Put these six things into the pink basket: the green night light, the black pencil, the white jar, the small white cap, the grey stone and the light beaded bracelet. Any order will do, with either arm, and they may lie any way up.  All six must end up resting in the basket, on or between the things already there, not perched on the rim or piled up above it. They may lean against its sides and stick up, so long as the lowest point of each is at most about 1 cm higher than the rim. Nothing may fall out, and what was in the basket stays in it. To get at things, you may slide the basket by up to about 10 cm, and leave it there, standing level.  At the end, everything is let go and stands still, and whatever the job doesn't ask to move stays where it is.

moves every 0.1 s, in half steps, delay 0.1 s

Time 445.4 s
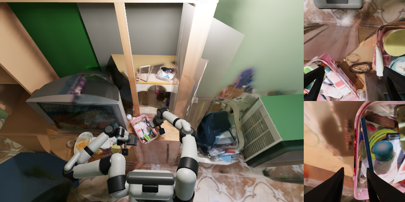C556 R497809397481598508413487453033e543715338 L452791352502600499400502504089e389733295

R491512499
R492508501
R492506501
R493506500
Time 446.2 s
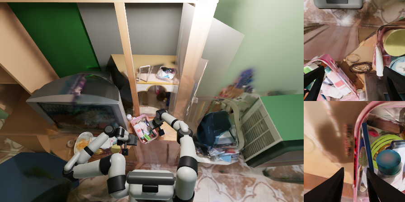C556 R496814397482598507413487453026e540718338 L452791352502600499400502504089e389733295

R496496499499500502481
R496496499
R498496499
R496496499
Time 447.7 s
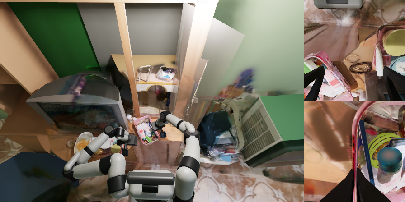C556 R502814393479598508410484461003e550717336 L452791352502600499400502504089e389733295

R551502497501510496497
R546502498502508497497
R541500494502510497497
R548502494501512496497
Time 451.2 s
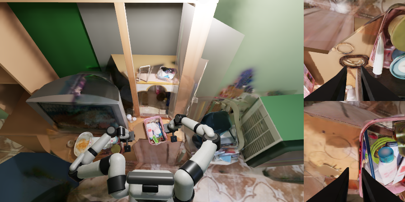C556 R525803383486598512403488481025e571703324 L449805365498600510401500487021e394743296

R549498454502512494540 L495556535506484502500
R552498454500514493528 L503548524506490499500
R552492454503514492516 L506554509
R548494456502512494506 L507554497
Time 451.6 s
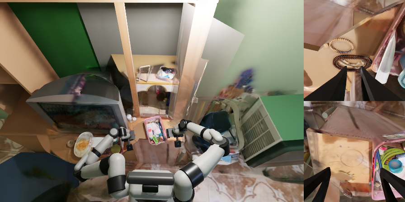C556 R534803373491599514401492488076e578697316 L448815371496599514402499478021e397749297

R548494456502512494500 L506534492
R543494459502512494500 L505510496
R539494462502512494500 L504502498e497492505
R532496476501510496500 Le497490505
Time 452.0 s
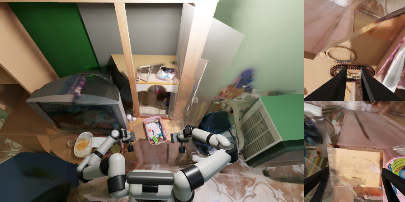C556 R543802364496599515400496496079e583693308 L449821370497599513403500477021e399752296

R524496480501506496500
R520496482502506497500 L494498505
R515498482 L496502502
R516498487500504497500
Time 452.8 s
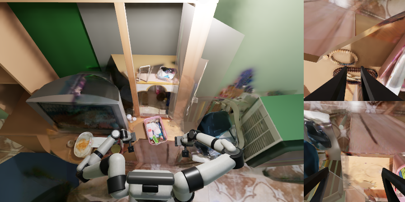C556 R550802357499599514400498502079e586690302 L450821370498599512402501478021e399752297

R506496495502502497500
R506498495
R507498497
R506500499
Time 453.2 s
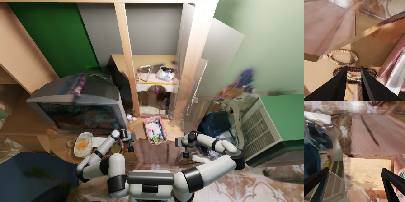C556 R551801356499599515400499503079e586689300 L450821370498599513402501478021e399752297

R502498501
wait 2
L500514500
L498528499
L499534494
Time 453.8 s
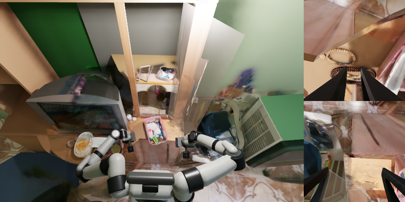C556 R551801355500599515400499503079e586689300 L448823371496599513403499477021e399752297

L506530495
L506526492
L507520490
L509510491497504498479
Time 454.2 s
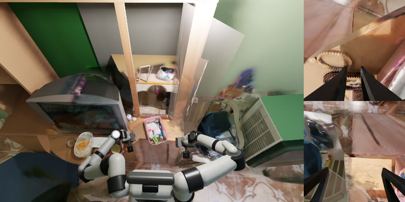C556 R551801356500599515400500503079e586689300 L447827372496599514403499476021e401754297

L509506491497502498479
L504506491497502500491
L502508490
L505508489
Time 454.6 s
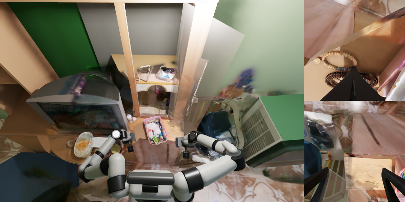C556 R551801356500599515400500503079e586689300 L448827373497599514403500477000e401754297

L504508491
L509480491
L512454494
L523424506
L522412518
L523408526
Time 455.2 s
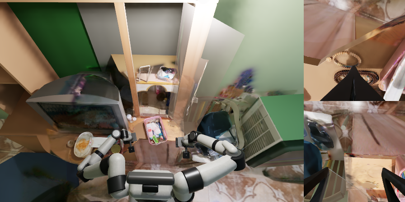C556 R551801356500599515400500503079e586689300 L451820370497599511402500479000e400752298

L523418523
L511450515e491464520
L505476511e492472511
L500490507
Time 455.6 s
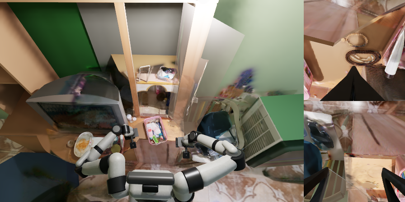C556 R551801356500599515400500503079e586689300 L455808373497599512402499479000e398746302

L501490508
L502492504
L502494504
L502496504
L503496502
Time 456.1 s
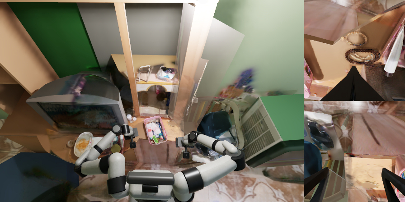C556 R551801356500599515400500503079e586689300 L454807373497599512402499479000e398745302

L502496501
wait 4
L486526495501500498522
L471552489500500500522
L466554486499500502517
L472558480
L475550490
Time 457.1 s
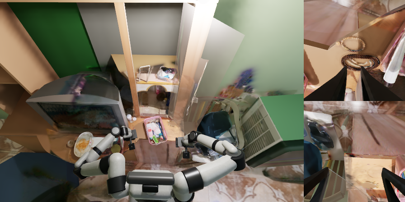C556 R551801356500599515400500503079e586689300 L452814372499599513402502478020e397746300

L477542494
L489538492
L493532495
L496528495
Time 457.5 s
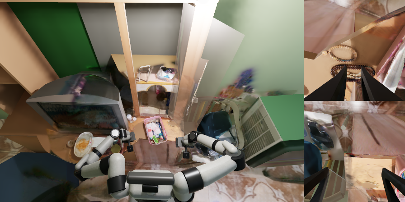C556 R551801356500599515400500503079e586689300 L448821371498599513402501478021e398748298

L498524496
L498522496
L498518496
L498518496
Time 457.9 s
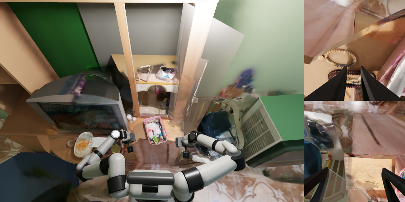C556 R551801356500599515400500503079e586689300 L448824371498599514403501478021e399750298

L498518496
L496514495
L499514494
L498516496
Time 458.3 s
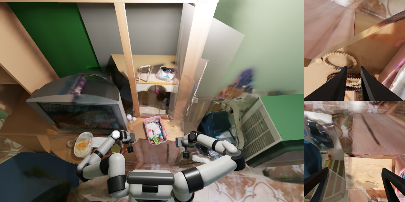C556 R551801356500599515400500503079e586689300 L448826371498599514403501478021e399751297

L499514494
L499510492
L499508492
L500508493
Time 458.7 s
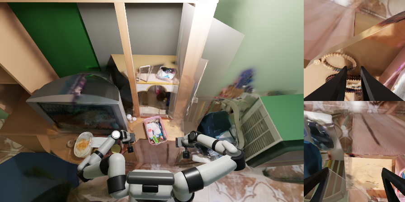C556 R551801356500599515400500503079e586689300 L448827371498599514403501477021e400752297

L499508494
L497508493
L499506494
L499506494
L499506494
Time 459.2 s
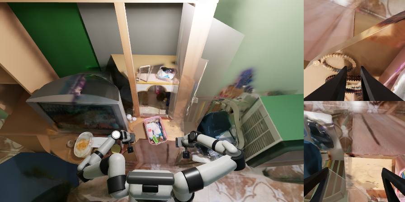C556 R551801356500599515400500503079e586689300 L448827371498599514402501478021e400752297

L499504494
L499506494
L501504496
L498490496499500502508
L498476496499498502508
L502484497500500500506
L500494503
L501500506
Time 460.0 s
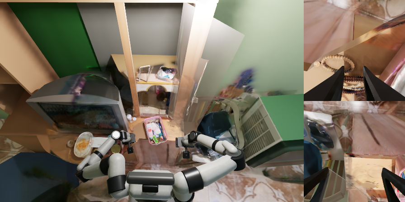C556 R551801356500599515400500503079e586689300 L448827369497599512402500479029e399751297

L504498505
L503496507
L501498508
L502498511
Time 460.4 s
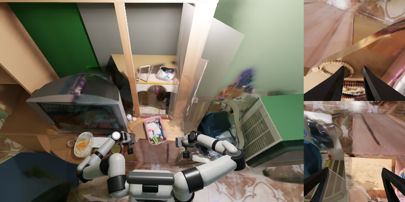C556 R551801356500599515400500503079e586689300 L448828368497599512402500479029e399752296

L500496510
L499498509
L499498509
L499498509
L499496509
L499498509
L499498509
L499498509
L499498509503498500470
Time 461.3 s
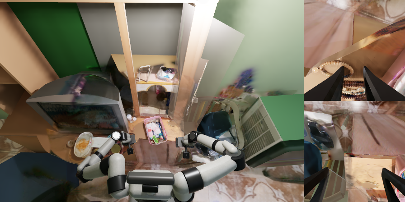C556 R551801356500599515400500503079e586689300 L448828368497599512402500480029e399752296

L499498509503498500470
L498494506503496500484
L501492508503496500493
L501492506501498498493
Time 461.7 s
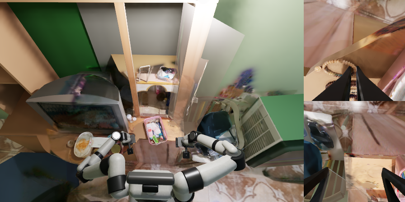C556 R551801356500599515400500503079e586689300 L448828368497599512402500480007e399752296

L501492506501498498493
L500492510
L500494507
L501494506
L499494504
L499496504
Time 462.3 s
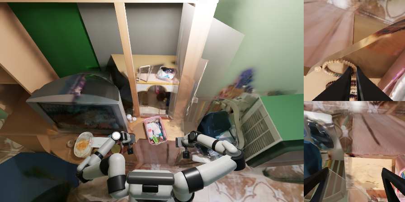C556 R551801356500599515400500503079e586689300 L448828368498599512402500479007e399752296

L498496506
L498498503
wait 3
L504472505
L508446506
L518426513
L522414525
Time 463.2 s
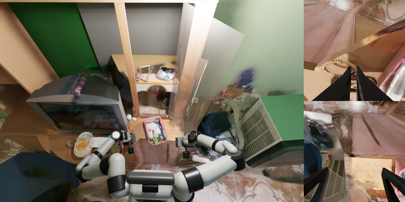C556 R551801356500599515400500503079e586689300 L450822368499599511402501478007e398750297

L528416527
L528426522
L518460510
L510488500e497484508
